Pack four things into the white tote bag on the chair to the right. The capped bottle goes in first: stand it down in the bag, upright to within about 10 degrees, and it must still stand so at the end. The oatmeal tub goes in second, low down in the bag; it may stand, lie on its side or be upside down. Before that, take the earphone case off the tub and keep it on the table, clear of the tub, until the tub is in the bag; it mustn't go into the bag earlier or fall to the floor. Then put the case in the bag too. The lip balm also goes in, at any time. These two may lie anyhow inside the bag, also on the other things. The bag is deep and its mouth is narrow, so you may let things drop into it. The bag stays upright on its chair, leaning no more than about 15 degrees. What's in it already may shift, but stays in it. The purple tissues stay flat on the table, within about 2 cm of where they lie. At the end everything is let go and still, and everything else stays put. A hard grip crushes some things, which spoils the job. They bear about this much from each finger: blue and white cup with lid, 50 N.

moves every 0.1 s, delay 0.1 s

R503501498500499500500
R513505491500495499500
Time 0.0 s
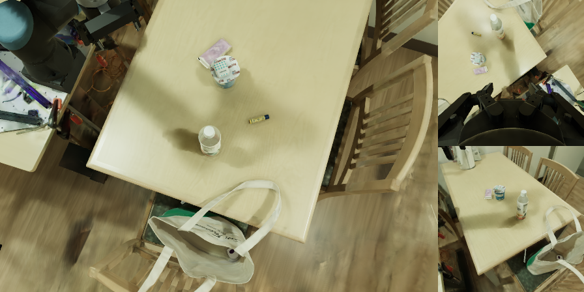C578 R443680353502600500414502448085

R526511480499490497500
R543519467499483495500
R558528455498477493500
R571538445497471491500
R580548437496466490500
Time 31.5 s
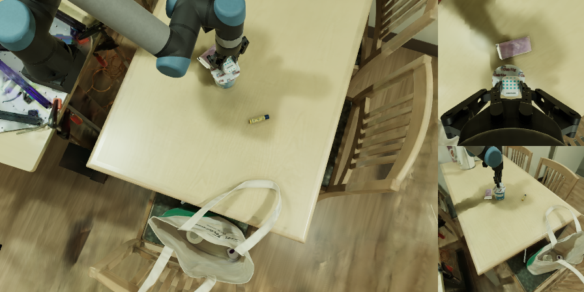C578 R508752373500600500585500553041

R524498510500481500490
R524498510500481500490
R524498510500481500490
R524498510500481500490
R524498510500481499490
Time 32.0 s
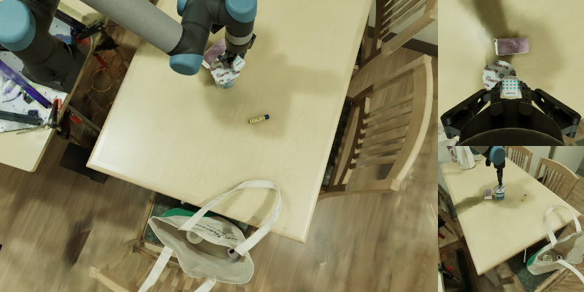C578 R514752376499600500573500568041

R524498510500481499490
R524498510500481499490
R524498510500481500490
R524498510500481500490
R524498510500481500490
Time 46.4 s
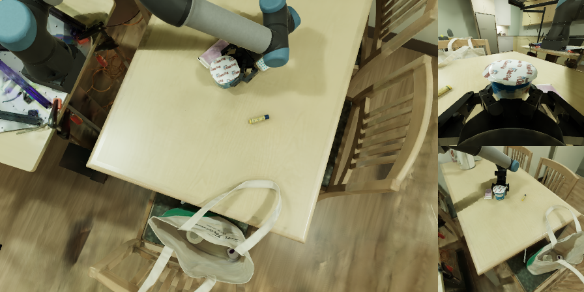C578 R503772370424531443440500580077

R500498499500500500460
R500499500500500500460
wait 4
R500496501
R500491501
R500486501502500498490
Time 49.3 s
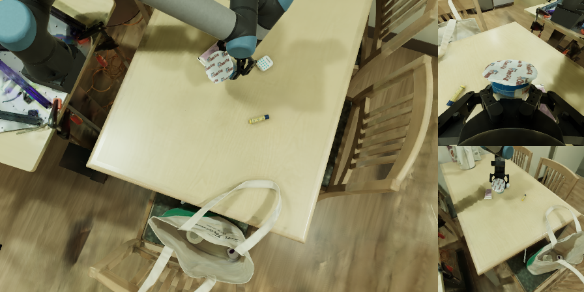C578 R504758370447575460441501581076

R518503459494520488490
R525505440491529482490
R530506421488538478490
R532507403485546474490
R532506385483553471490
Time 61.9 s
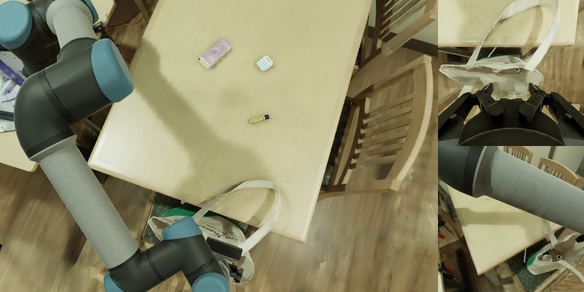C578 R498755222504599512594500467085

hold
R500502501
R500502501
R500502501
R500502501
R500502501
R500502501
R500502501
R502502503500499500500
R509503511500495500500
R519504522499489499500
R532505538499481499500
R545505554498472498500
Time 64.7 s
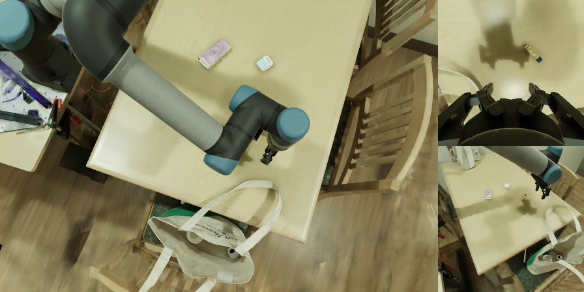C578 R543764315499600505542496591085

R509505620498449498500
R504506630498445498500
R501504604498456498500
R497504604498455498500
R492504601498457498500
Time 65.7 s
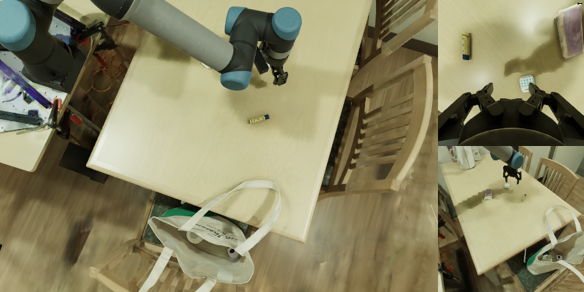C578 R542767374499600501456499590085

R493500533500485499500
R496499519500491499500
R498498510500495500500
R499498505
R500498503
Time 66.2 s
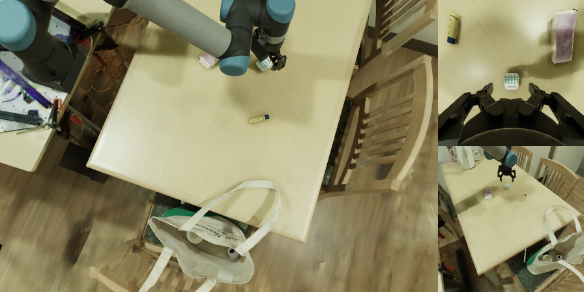C578 R540768384500600500442500581085

R500498502
R501498501
R501498501
R501498500
hold
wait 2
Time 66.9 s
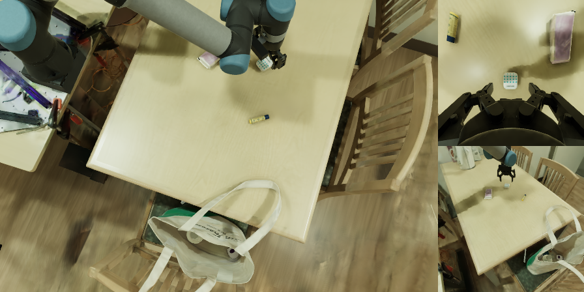C578 R540767385499600500441499581085

hold
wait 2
R500506500500501500482
R500511500500501500482
R500515500500500500482
R500520500
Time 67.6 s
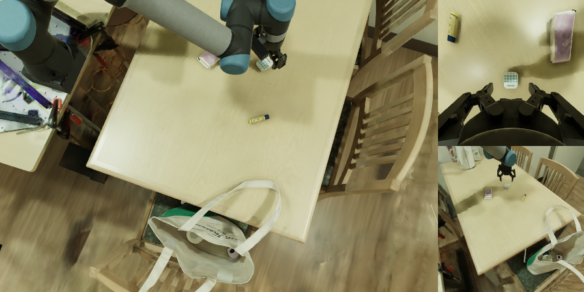C578 R541768385500600500441500581078

R499523500500500500489
R499525500
R498521500
R497520500
R497519500
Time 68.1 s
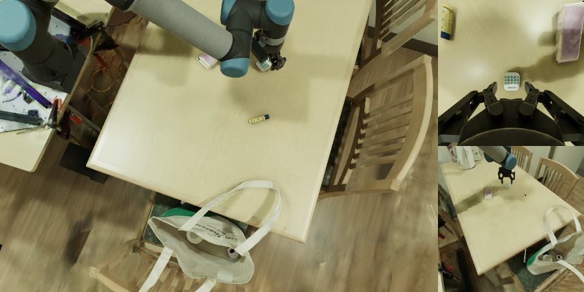C578 R541772385501600500441500581067

R496518500
R496516500
R496514500
R496512500
R496510500500500501460
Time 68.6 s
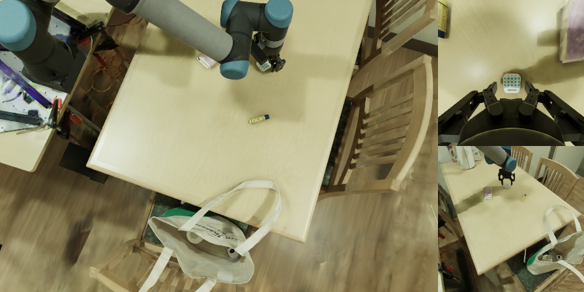C578 R541775385501600500441501581067

R496509500500500501460
R496508500500500501460
R496507500
R497505500500500501460
R498503500500500501460
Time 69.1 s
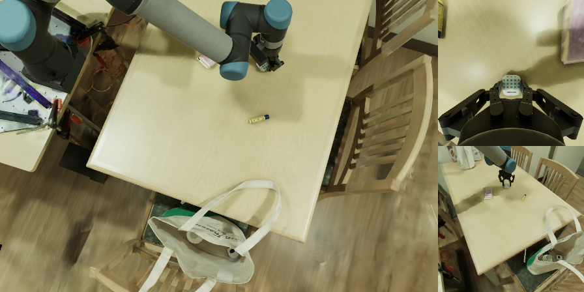C578 R541777385501600500441500581041

R498500500500500501460
R498498500500500501460
R498498500500500501460
R498498500
R498498500
R498498500
R499498500
R499493500
R499488500
R499483500
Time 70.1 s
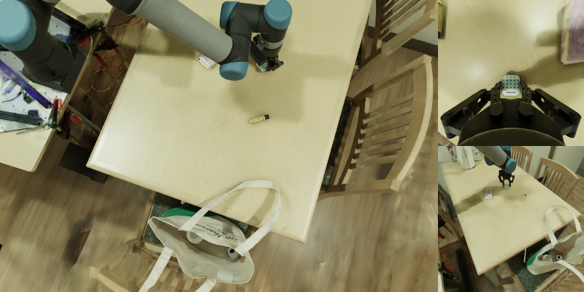C578 R540777385500600500441500581041

R500479500
R501475500
R501474500
R502478500
R502482500
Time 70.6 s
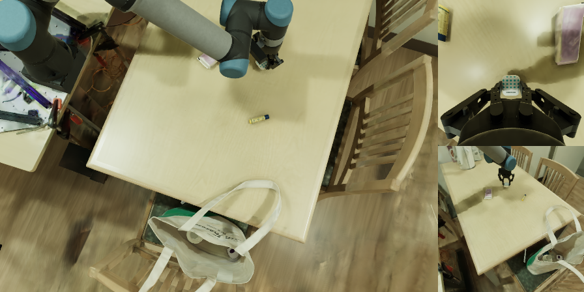C578 R539772385499600500441499581041

R502486500
R503489500
R503491500
R503492500
R503492500
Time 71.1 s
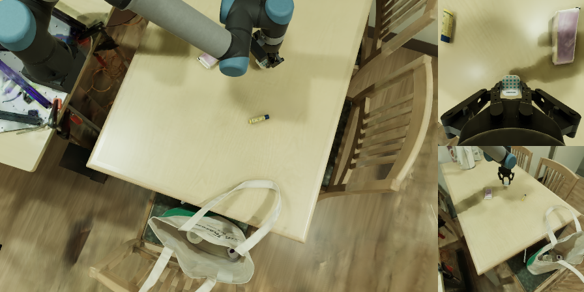C578 R539770385499600500441499581041

R503494500
R502496500
R501498500
hold
hold
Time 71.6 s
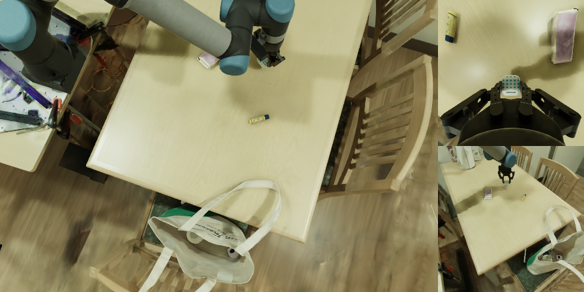C578 R540769385500600500441500581041

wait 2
R501501496
R506500484500499500490
R513498465500497500490
R520496441500494500490
R526494414500492500490
R529492388500490501490
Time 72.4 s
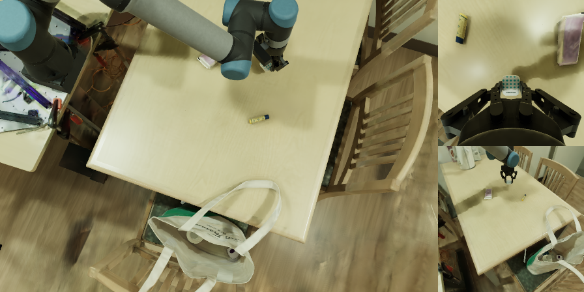C578 R544767376501600500439501579041

R528489363500488501490
R520492388500490501490
R515491372500489501490
R508489356500488501490
R503492382500490501490
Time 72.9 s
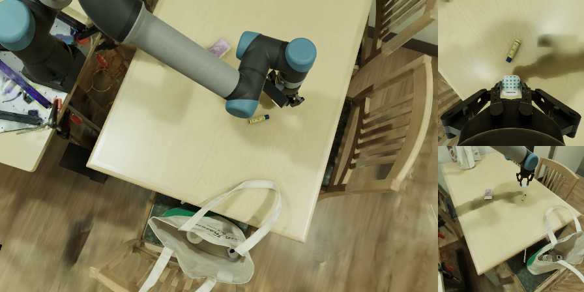C578 R551763339501600500430501572041

R496489362501488501490
R493493397501491501490
R485491375501490501490
R474488354501488501490
R476491379501490501490
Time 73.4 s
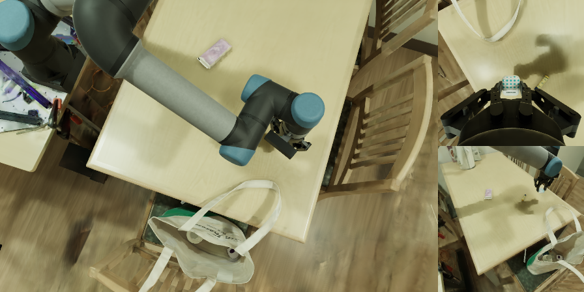C578 R550758302500600500423500564041

R464489362500488501490
R470493398500491500490
R458491383500490500490
R446489371501489500490
R454492395501491501490
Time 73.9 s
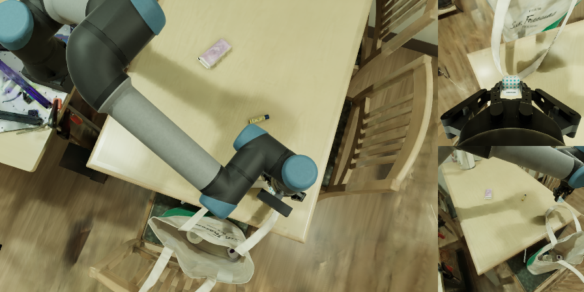C578 R541754265501600499416501555041

R443490388501490501490
R437490389501490501490
R448493414501492501490
R444493415501492501490
R445494423501492500490
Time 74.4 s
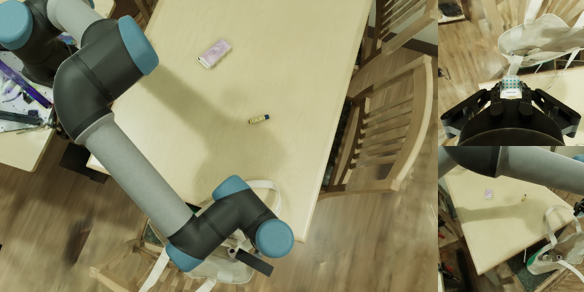C578 R525749233500600500411500547041

R448495431501493500490
R457498445501494500490
R470500463501496500490
R481503478
R489504489
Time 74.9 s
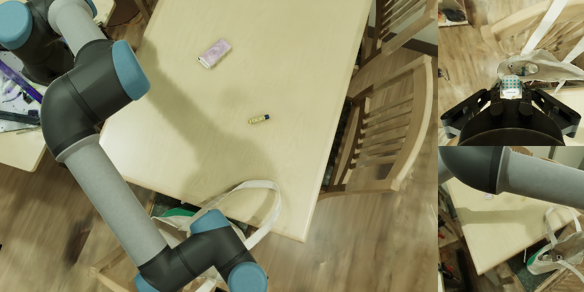C578 R512747216500600500409501541041

R494505495
R497506498
R498506499
R499506500
R499505500
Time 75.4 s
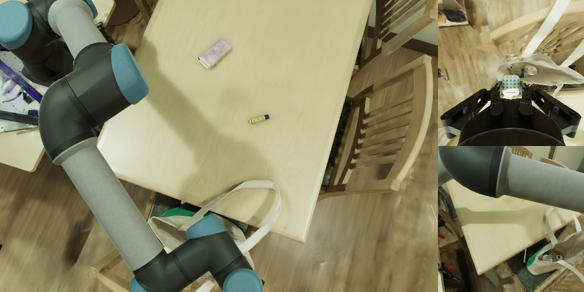C578 R511747215500600500409500540041

R500503500
hold
hold
hold
hold
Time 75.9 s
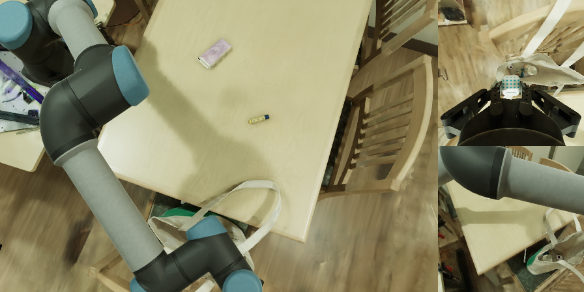C578 R511748215500600501409500540041

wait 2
R500504501
R500510500
R500515500
R500520500
R500523501
R500525501
R499526501
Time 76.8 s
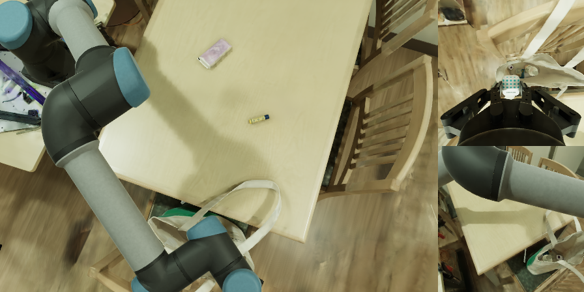C578 R511752215501600500409500540041

R499526501
R499526501
R499526501
R500526501
R500526501
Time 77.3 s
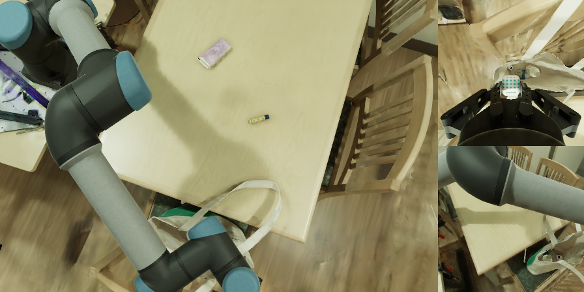C578 R511759215501600500409500540041

R499527501
R499527501
R499527501
R499527501
R499526501
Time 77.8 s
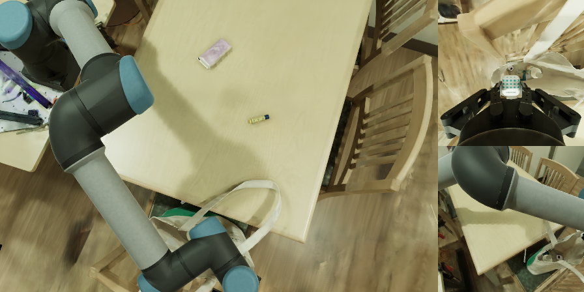C578 R511766215501600500409500540041

R499526501
R499521501
R499515501
R499510501500500501514
R499507501500500501513
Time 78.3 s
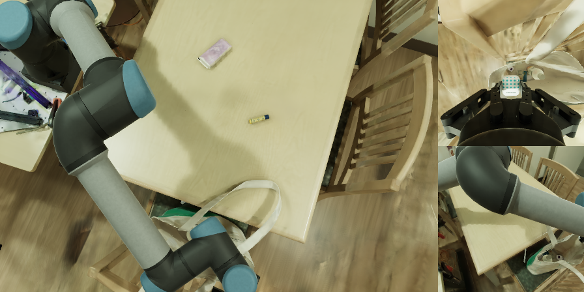C578 R511772215501600500409500540041

R499505501500500501513
R500502501500500500513
R500500501500500500513
hold
hold
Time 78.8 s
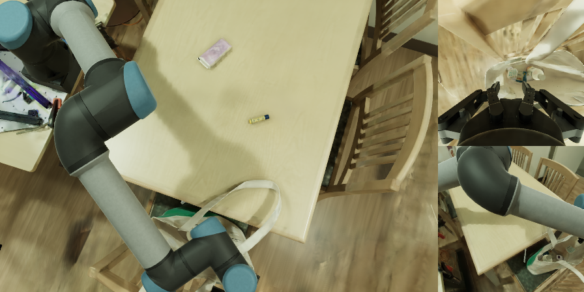C578 R511773215500600500409500541054

R501498500
R501497500
R501497500
R501497500
R501497499
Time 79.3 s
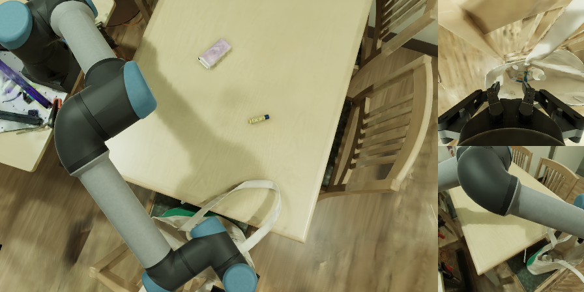C578 R511774215500600500409500541054

R500497499
R500492499
R500486499
R500481499
R500478499
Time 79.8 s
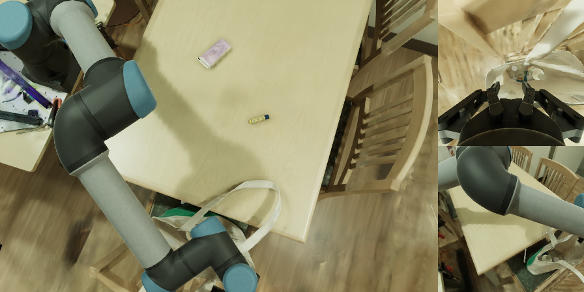C578 R511772215500600501409500541054

R500476499
R500475499
R500475499
R500475499
R500475499
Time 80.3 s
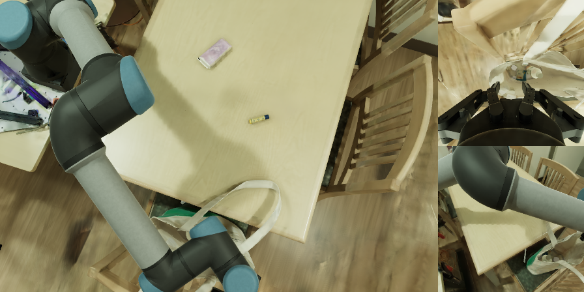C578 R511765215500600501409500541054

R500474498
R501474498
R501474498
R501474498
R500474499
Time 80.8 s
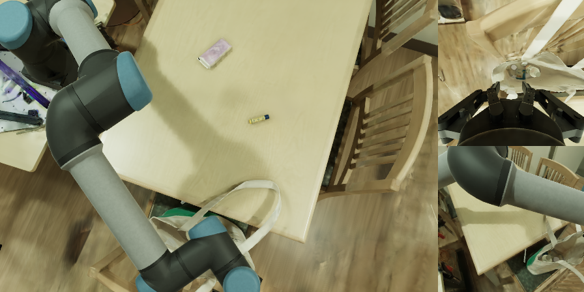C578 R511758215500600501409500541054

R500480499
R500486499
R500491499
R500495499
R500497499
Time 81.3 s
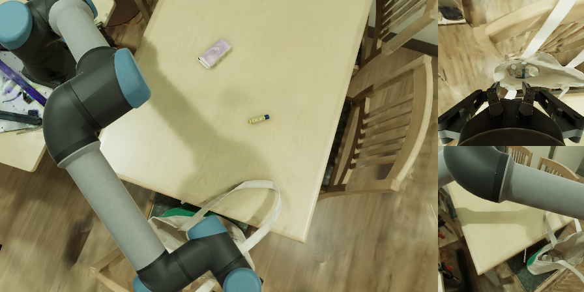C578 R511753215500600501409500541054

R500498499
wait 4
R502501502
R507501509500503500500
R514502521500505500500
R523504536500509500500
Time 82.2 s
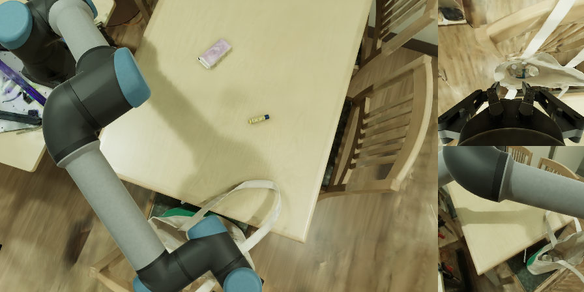C578 R511753216500600500409500541054

R532506553500512500500
R539508569500516500500
R544509584500518500500
R546511598500521500500
R546512610500523500500
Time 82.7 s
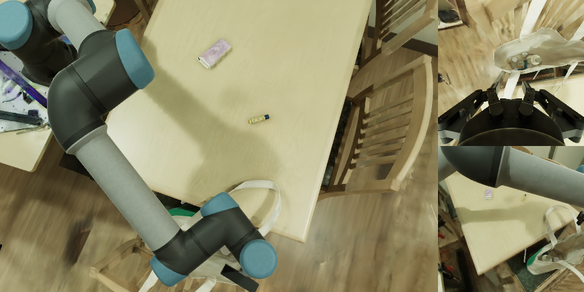C578 R522754234500600500416500554054

R544512621500525500500
R532510596500520501500
R528510601501521501500
R523511607501522501500
R520512618500524500500
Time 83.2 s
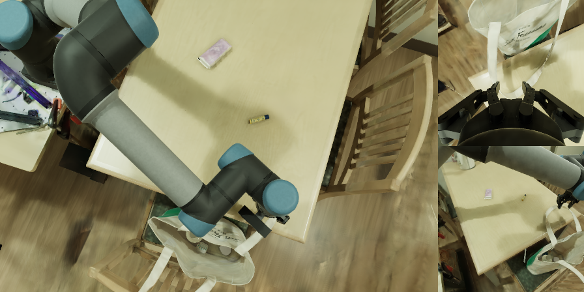C578 R534757265500600500431500572054

R515512628500525500500
R509510601500520500500
R504510601500520500500
R499510600500519500500
R495510603500520500500
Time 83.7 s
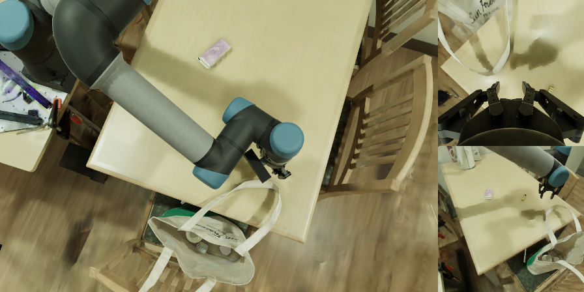C578 R538759297500600500449500586054

R491510603500520501500
R487509596500519501500
R486508584500517501500
R486507568500514501500
R488506549500510500500
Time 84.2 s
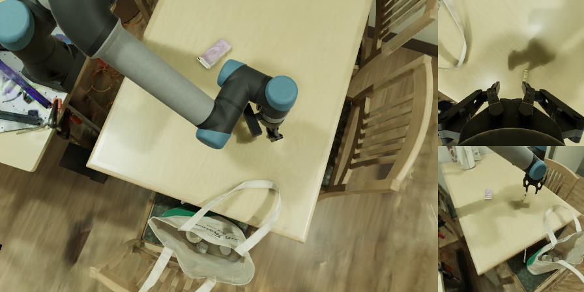C578 R536761326500600500467500594054

R491505532500506500500
R494504519500504500500
R496503510
R497502506
R498502504
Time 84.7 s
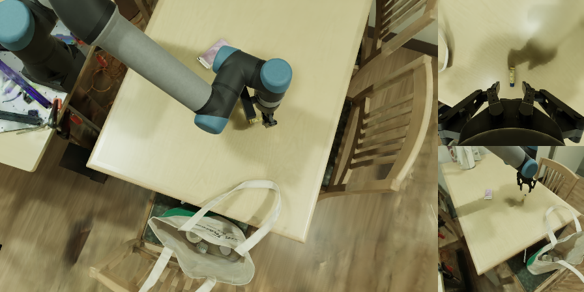C578 R534762333500600500472500596054

R498502503
R498502502
R499502501
hold
hold
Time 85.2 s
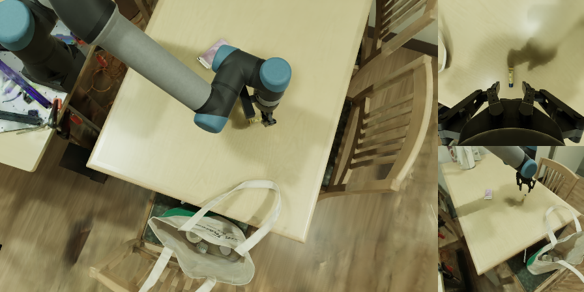C578 R534762334500600500472500596054

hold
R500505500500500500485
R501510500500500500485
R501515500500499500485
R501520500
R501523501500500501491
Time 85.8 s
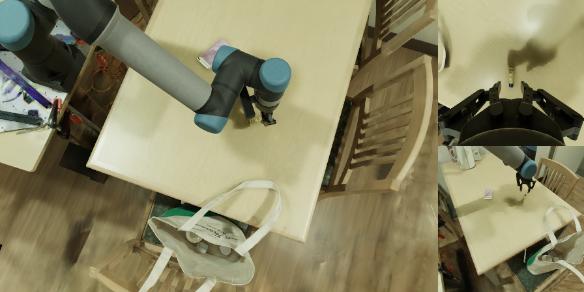C578 R534764334501600500472501596039

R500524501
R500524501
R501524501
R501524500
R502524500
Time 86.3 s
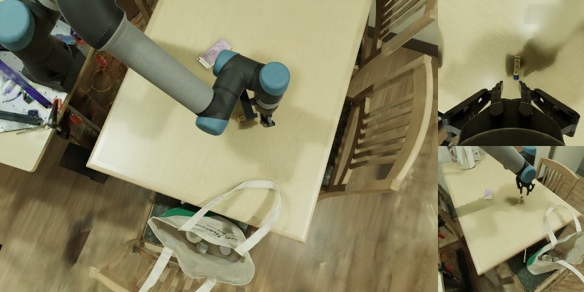C578 R534770334500600500472500596039

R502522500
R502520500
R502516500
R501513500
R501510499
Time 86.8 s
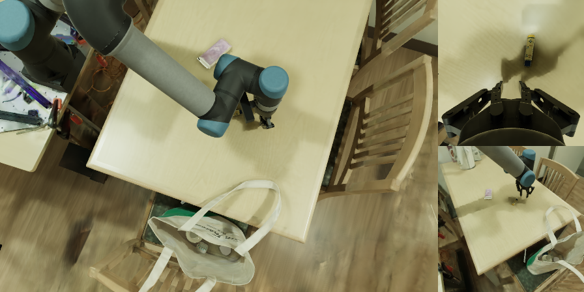C578 R535775334500600500472500596039

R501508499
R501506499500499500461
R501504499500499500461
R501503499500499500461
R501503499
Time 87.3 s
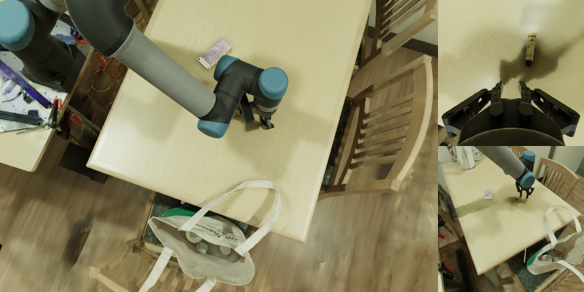C578 R535777334500600500472500596031

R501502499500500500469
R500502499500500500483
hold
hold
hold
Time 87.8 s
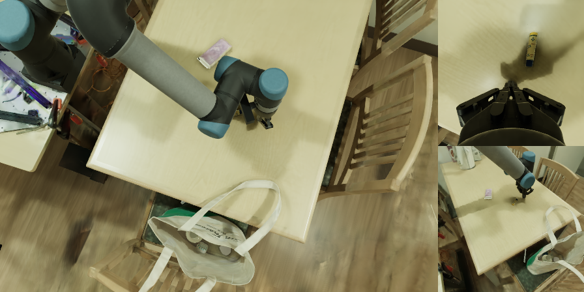C578 R535777334500600500472500596001

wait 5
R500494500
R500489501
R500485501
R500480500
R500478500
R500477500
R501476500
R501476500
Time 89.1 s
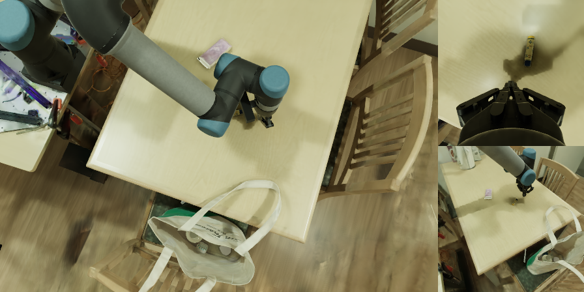C578 R535772334500600500472500596001

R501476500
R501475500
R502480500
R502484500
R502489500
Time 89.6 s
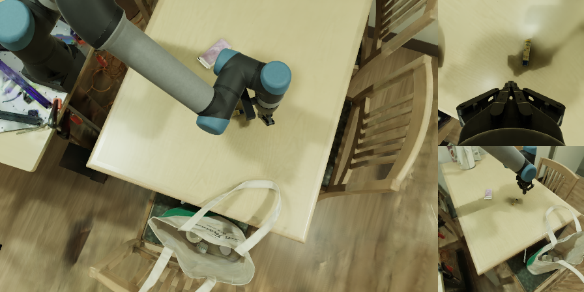C578 R534767334499600500472500596001

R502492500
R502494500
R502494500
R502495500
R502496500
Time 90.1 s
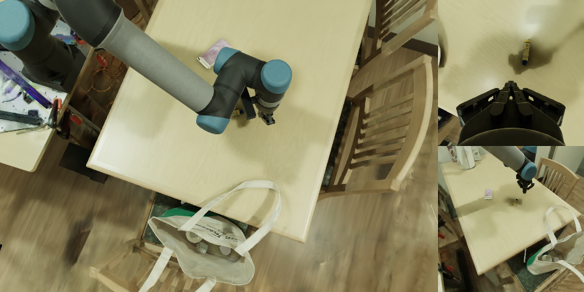C578 R534765334500600500472500596001

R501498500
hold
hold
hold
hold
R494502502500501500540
